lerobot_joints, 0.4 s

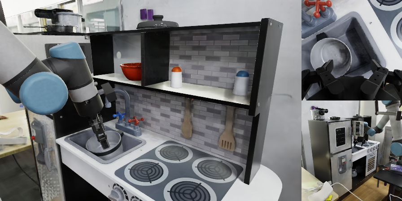R joints -196 -70 123 -161 -88 16, 569 -10 39, 30 -5 -95, -49 -86 -12, 85. Camera 202 -496 328, 75 60 -27, 62 -78 0
{"j1.pos": -195.5, "j2.pos": -69.8, "j3.pos": 123.0, "j4.pos": -160.6, "j5.pos": -88.0, "j6.pos": 15.5, "grip.pos": 100}

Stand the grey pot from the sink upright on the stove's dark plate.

{"j1.pos": -195.3, "j2.pos": -68.7, "j3.pos": 123.4, "j4.pos": -162.0, "j5.pos": -88.0, "j6.pos": 15.2, "grip.pos": 100}
